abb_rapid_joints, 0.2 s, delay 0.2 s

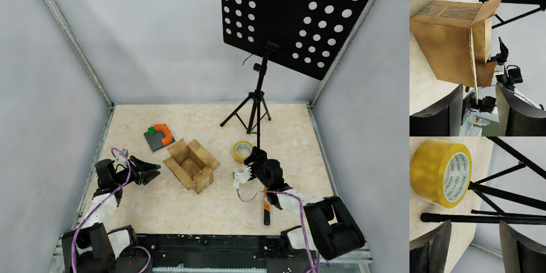R joints 19 78 20 36 -7 -94, 361 -202 107, 82 40 -40, 36 18 92, 61. L joints 16 65 23 10 60 -61, 270 215 157, 64 -72 -28, 19 -21 96, 39. Camera -111 -12 986, 54 3 -84, 1 -100 -3
T_ROB_R: MoveAbsJ [18.5,78.4,19.8,35.6,-6.8,-94.0], vmax, fine, tool0;
T_ROB_R: g_MoveTo 61.3;
T_ROB_L: MoveAbsJ [16.0,64.8,23.0,10.3,59.9,-61.2], vmax, fine, tool0;
T_ROB_L: g_MoveTo 39.2;

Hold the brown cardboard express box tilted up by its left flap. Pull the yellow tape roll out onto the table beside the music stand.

T_ROB_R: MoveAbsJ [18.5,75.7,21.6,28.9,-6.2,-94.0], vmax, fine, tool0;
T_ROB_R: g_MoveTo 61.8;
T_ROB_L: g_MoveTo 39.5;
